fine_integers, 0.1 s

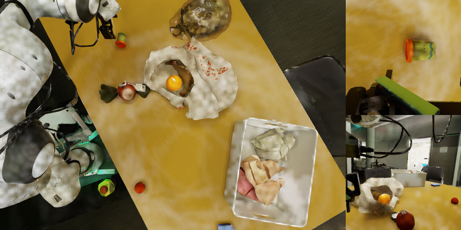R 368 462 141, 2 -3 -100, 39 92 -2, 87. Camera 444 -5 886, 3 6 -100, 94 -35 1
36770,46177,14083,6200,30515,-451,8740

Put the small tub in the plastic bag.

36869,46873,13686,6482,30692,5,8760
